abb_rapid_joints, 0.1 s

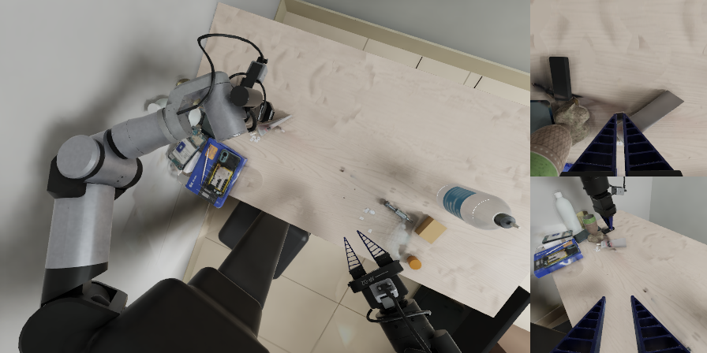R joints 0 -49 -4 -116 -101 64 -144, 334 -158 220, 33 84 -44, 90 -41 -11, 34. L joints -61 50 -57 -75 66 74 38, 465 246 80, 17 3 -99, 23 -97 1, 10. Camera 483 57 789, -26 8 -96, 54 -81 -21
T_ROB_R: MoveAbsJ [0.1,-49.5,-4.3,-116.0,-101.1,64.1,-143.8], vmax, fine, tool0;
T_ROB_R: g_MoveTo 33.8;
T_ROB_L: MoveAbsJ [-60.7,50.4,-57.0,-74.9,65.7,74.3,38.3], vmax, fine, tool0;
T_ROB_L: g_MoveTo 9.7;

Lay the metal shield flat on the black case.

T_ROB_R: g_MoveTo 33.9;
T_ROB_L: MoveAbsJ [-56.8,51.5,-51.0,-65.1,65.9,72.0,50.3], vmax, fine, tool0;
T_ROB_L: g_MoveTo 0.0;
